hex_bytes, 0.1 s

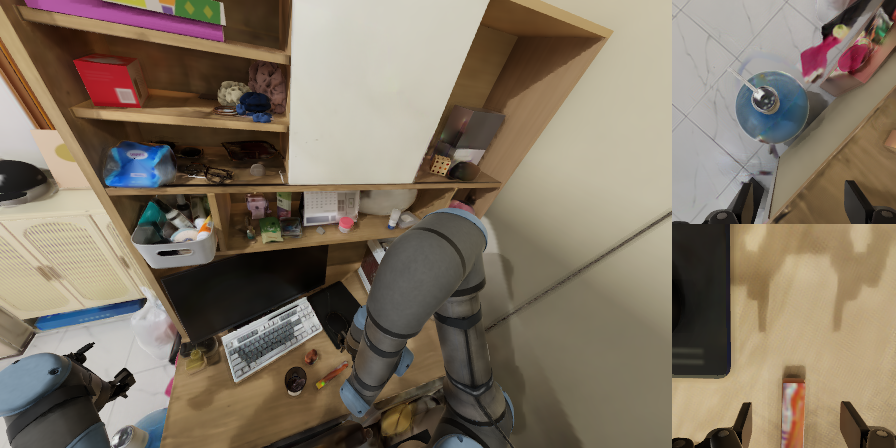R 189 903 338, 0 100 0, 61 0 -79, 63. L -439 749 134, -16 98 8, 47 0 88, 65. Camera 971, 10 61 79, 99 -15 0

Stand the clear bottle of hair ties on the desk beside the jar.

8037F27FA80E8077F5475800800800800800800452
